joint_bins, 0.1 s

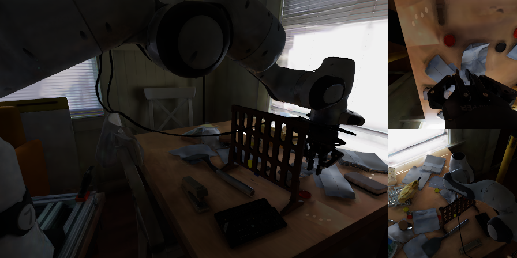R joints 12 67 6 -52 -4 121 -2, 768 224 48, 3 7 -100, -33 94 6, 26. Camera 277 -326 392, 16 94 -31, 99 -16 0

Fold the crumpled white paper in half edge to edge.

128 128 128 128 128 128 128 78
